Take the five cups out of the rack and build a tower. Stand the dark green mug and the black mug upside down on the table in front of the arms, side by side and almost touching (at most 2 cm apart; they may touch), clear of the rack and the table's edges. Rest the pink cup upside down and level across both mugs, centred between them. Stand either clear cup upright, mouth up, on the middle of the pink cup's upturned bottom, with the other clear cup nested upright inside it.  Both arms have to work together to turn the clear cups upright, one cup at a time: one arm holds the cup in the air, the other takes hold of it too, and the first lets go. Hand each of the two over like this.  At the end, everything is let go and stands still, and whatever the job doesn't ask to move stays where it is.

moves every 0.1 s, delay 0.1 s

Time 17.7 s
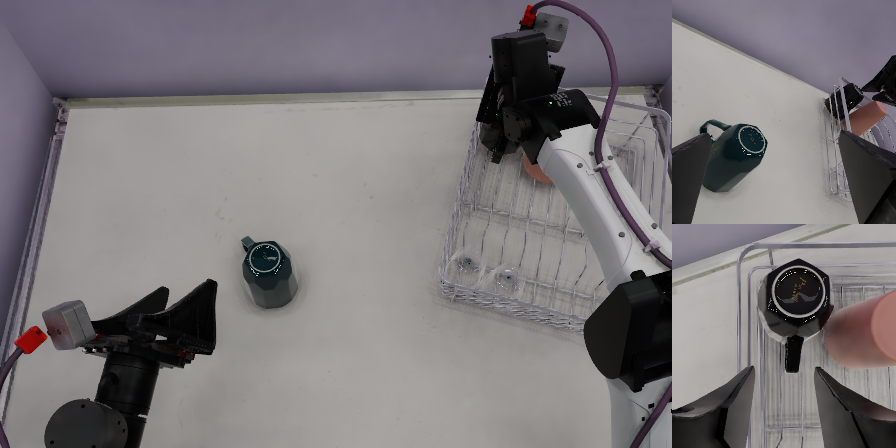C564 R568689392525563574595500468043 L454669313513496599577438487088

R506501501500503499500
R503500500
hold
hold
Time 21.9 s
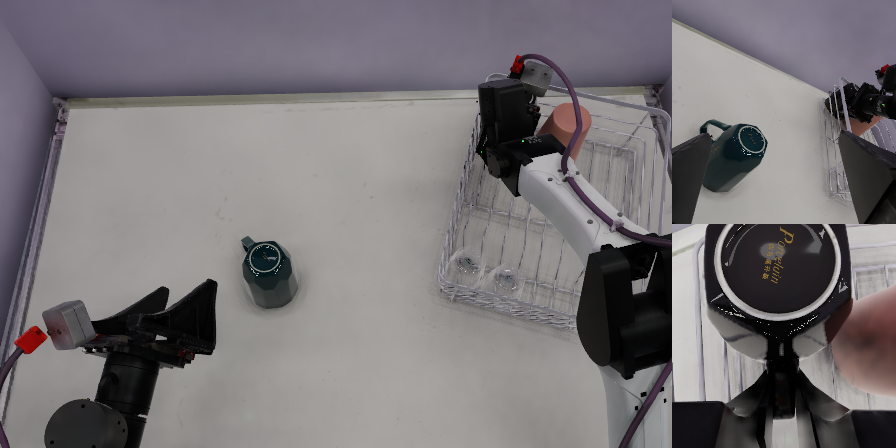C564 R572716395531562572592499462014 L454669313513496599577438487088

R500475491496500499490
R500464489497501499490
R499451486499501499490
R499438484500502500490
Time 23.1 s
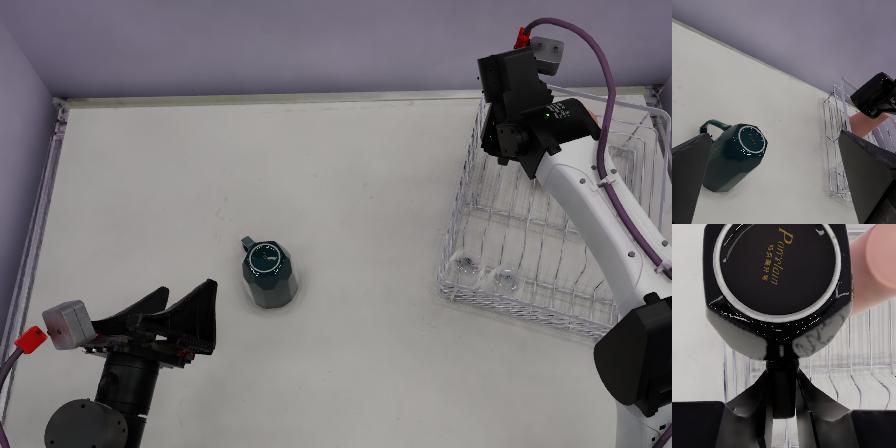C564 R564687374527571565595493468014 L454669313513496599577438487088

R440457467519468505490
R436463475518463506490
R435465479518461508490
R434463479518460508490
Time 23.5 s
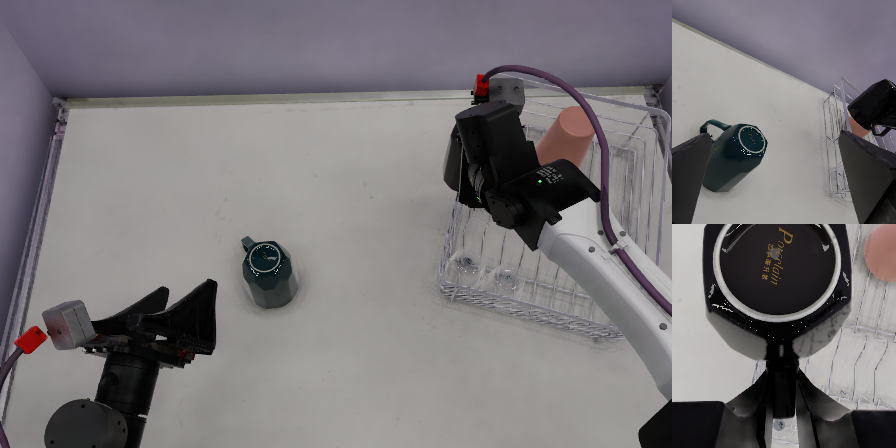C564 R549686356505571570600495498014 L454669313513496599577438487088

R433461477518459510490
R431458477519458511490
R430458477519458512490
R430459477519459512490
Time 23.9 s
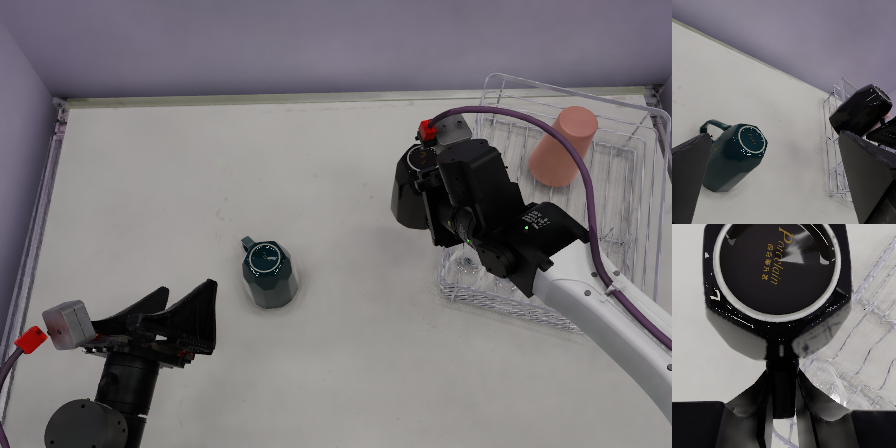C564 R533688345476571566593498536014 L454669313513496599577438487088

R432470479519463512490
R435480480519468513490
R446497486517478512490
R455506493515487512490
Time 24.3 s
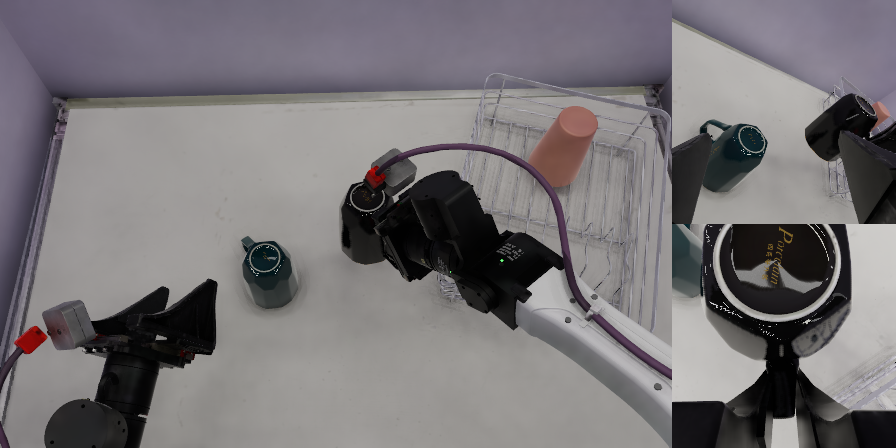C564 R518693334453569555576500565014 L454669313513496599577438487088

R463514501514494511490
R468523506512497510490
R471525508511499509490
R475522508509500508490
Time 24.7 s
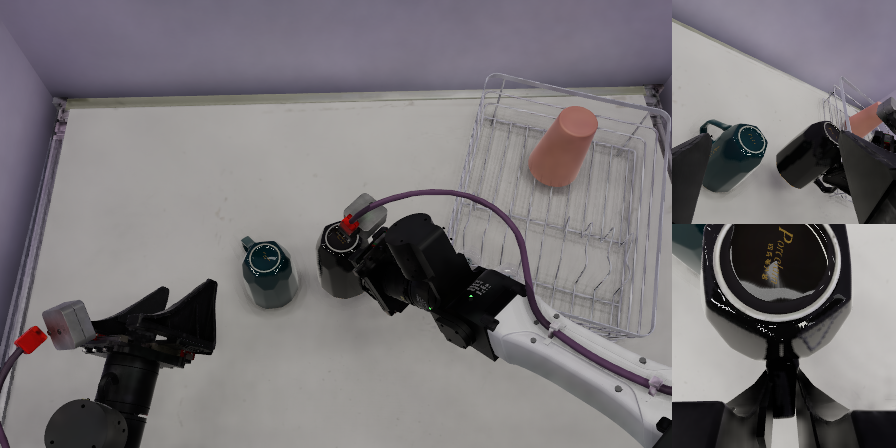C564 R511707328448569550569500572014 L454669313513496599577438487088

R476510511511501509490
R476499516512501511490
R476495518512501512490
R478496517511502512490
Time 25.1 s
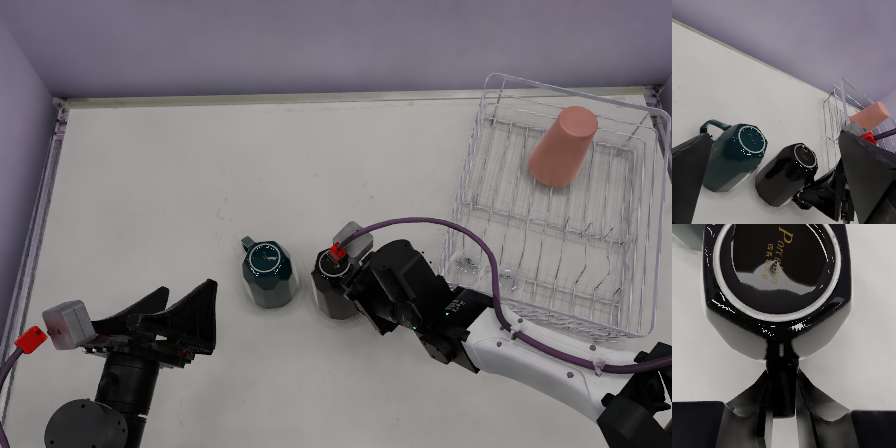C564 R509720326449571548568499573014 L454669313513496599577438487088

R483502512509502510490
R488507507506501507490
R492505504505501505490
R494502502503501504490
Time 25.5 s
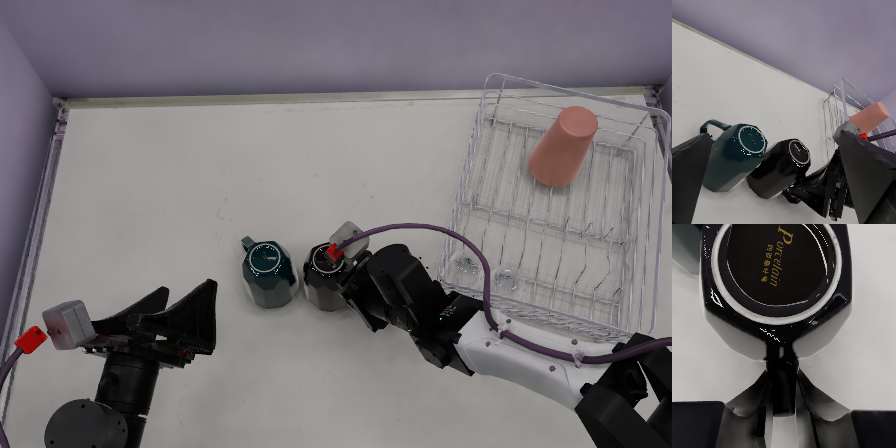C564 R506722328445566552568499573014 L454669313513496599577438487088

R496501500502501503490
R496500500502501503490
R496501500502501503490
R496501500502501503490
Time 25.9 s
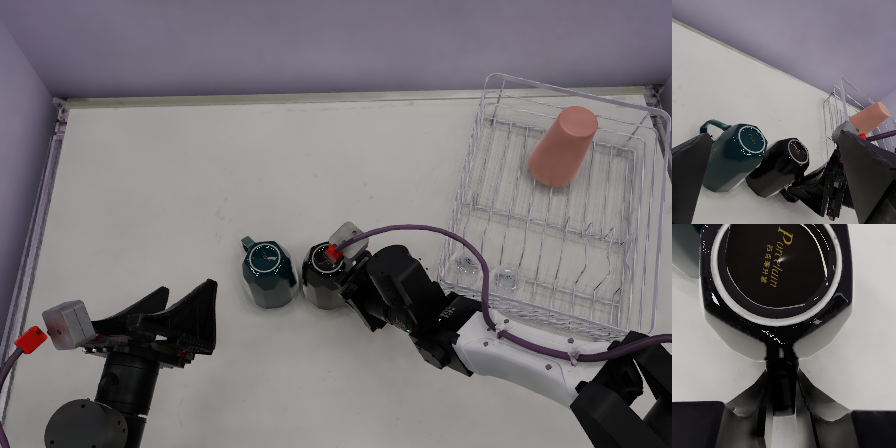C564 R506723329445565553568499573014 L454669313513496599577438487088

R496500500502501503490
R497500500
R498500500
hold
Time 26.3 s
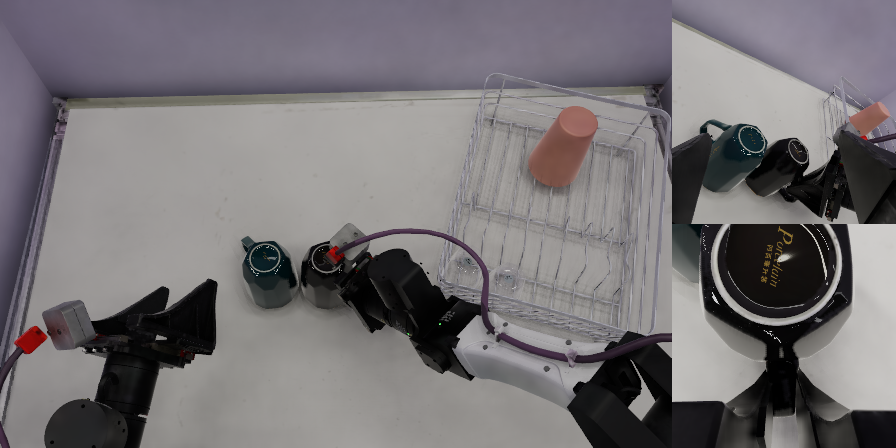C564 R505723329444563554569499572014 L454669313513496599577438487088

hold
hold
hold
R500500499499500500529
R500500499499500499529
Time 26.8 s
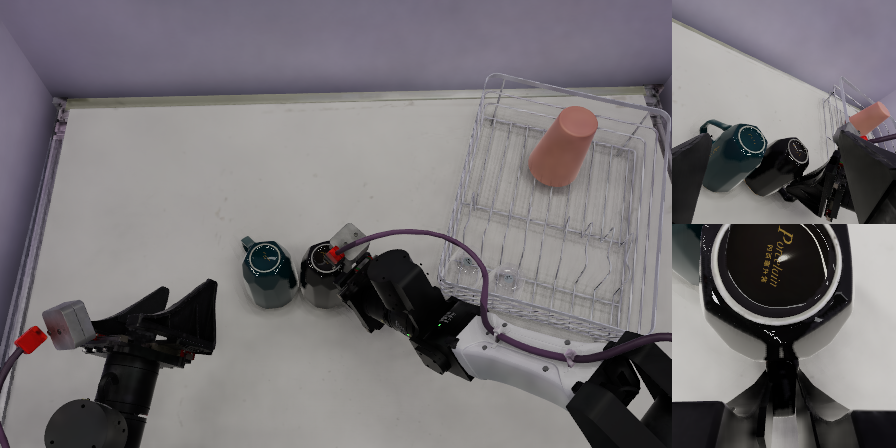C564 R505723329444562555569500572014 L454669313513496599577438487088

R500500499499500499527
hold
hold
hold
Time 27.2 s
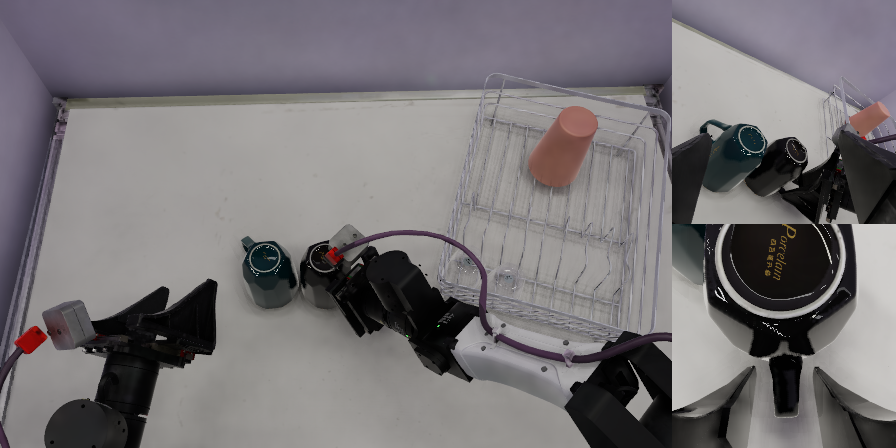C564 R504723329444562554569500572042 L454669313513496599577438487088

hold
R504493497498500498500
R508487494497500496500
R509469492497500496500
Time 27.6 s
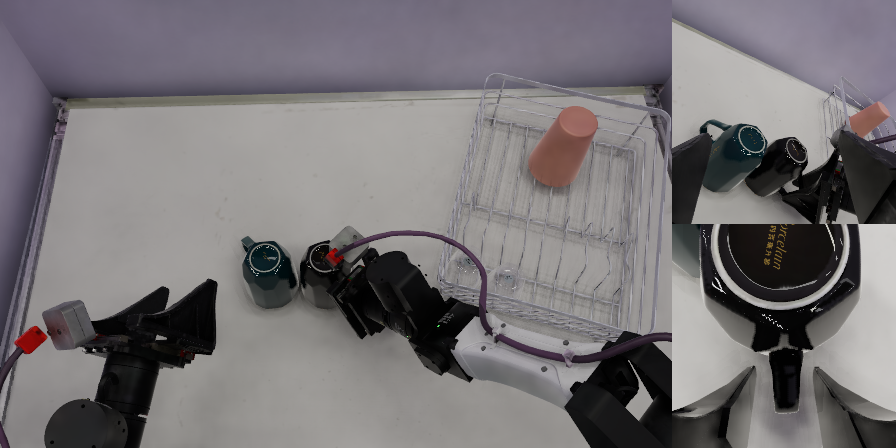C564 R506725327445565553569500572042 L454669313513496599577438487088

R508447493498500498500
R505423497
R503412498503500503500
R509416502503500503500
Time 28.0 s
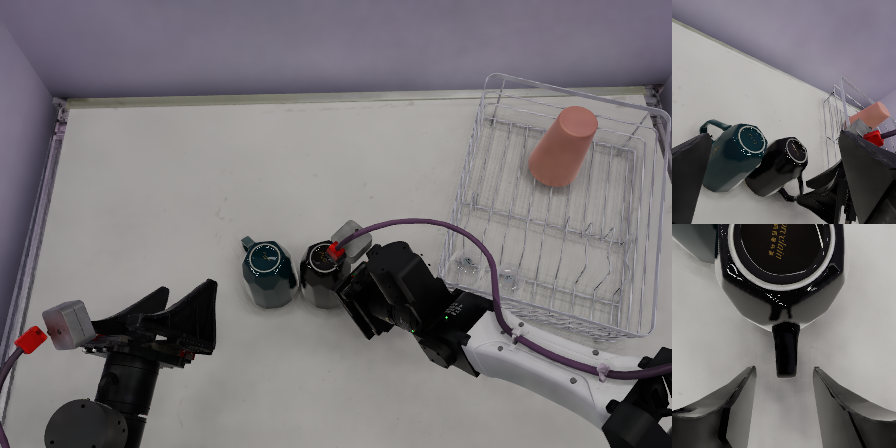C564 R508714325448569550569500572042 L454669313513496599577438487088

R516424504502501502500
R536441518502505501500
R553453532503508502500
R569463543503512501500
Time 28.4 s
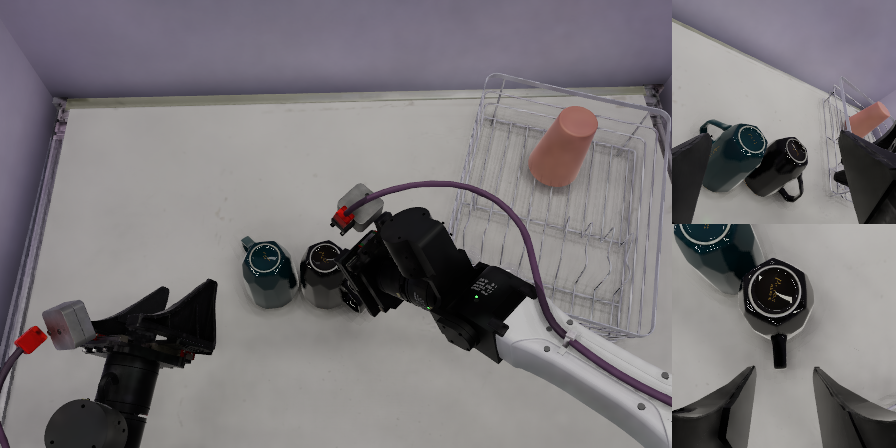C564 R511693328446565553571501570042 L454669313513496599577438487088

R573467546503512501500
R568466545504511502500
R566464544505510502500
R566468545506510502540
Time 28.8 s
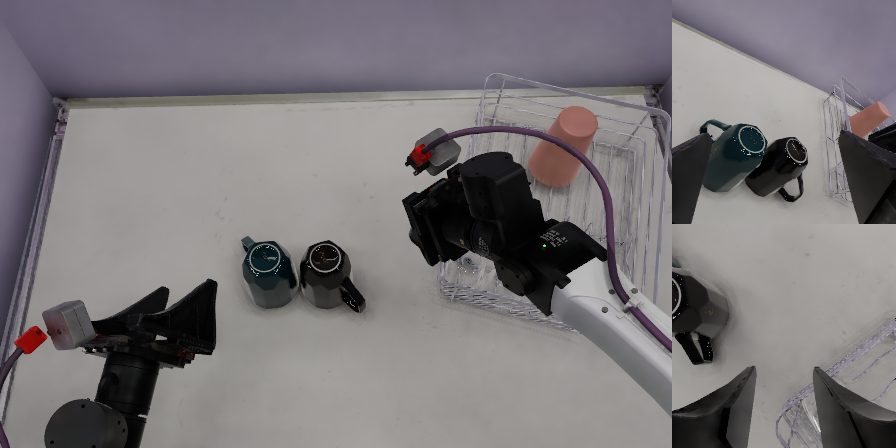C564 R533688344456566562582501557042 L454669313513496599577438487088

R567473546506511501540
R567484548504511501537
R568494548502511500509
R569499548501511500506
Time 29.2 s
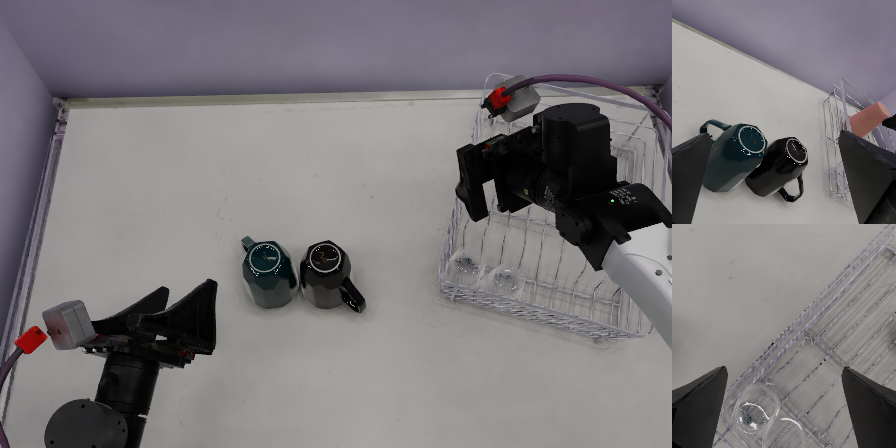C564 R554681359466562571590500544085 L454669313513496599577438487088

R570500546502511500500
R568498545503511500500
R566498543503511500500
R556496538503509500500
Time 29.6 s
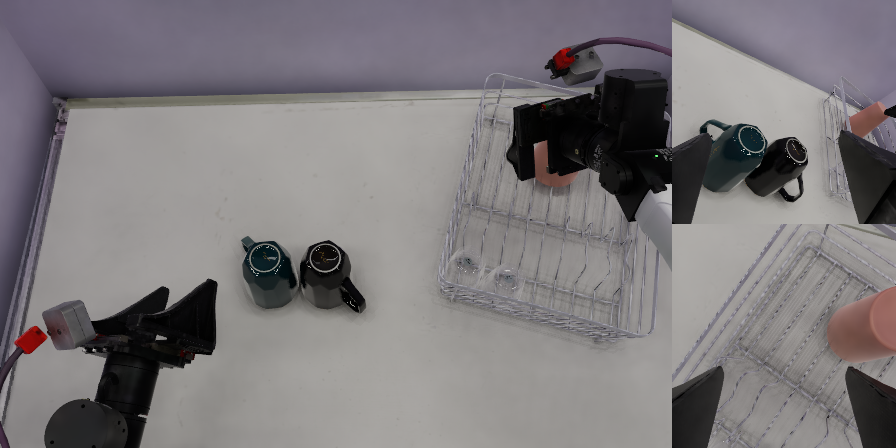C564 R576684373477562575596501529088 L454669313513496599577438487088

R547496532503507499500
R534495523503504499500
R526493518503503499500
R517492511
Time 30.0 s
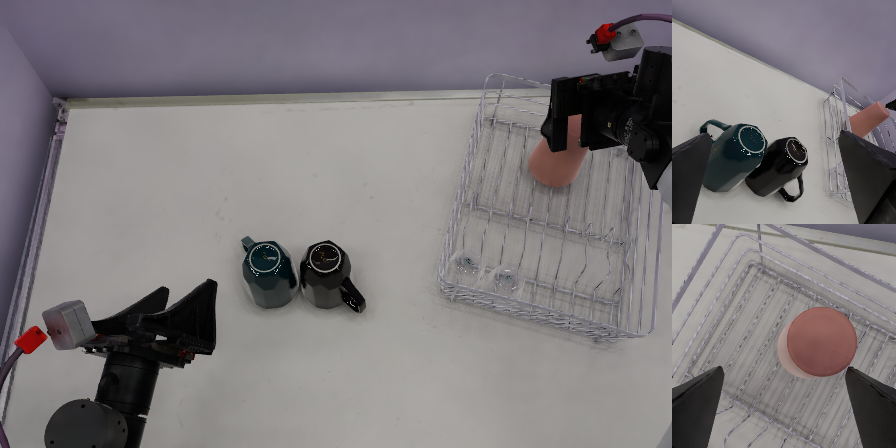C564 R589685383484562577598501520088 L454669313513496599577438487088

R511491507
R508492504
R507492503
R507492504
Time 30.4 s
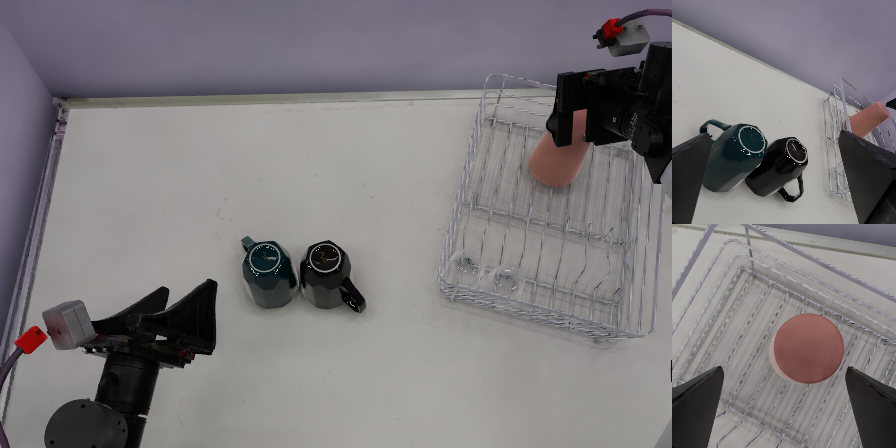C564 R591685385485562577598501518088 L454669313513496599577438487088

R507492504
R506493503
R504496502
hold
